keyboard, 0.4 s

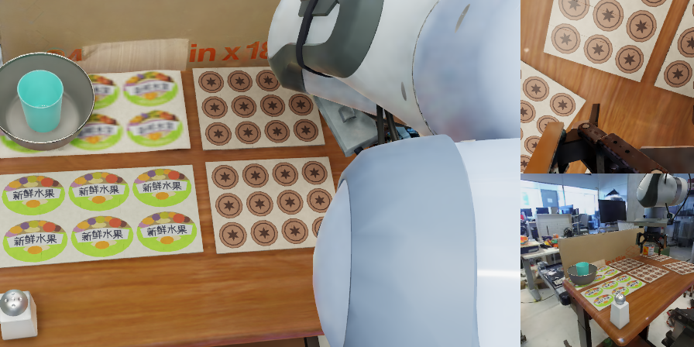R 259 806 466, 0 100 0, -46 0 89, 85. Camera 861, 17 88 44, 98 -19 0

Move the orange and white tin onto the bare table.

> d43 r14 w40 q11
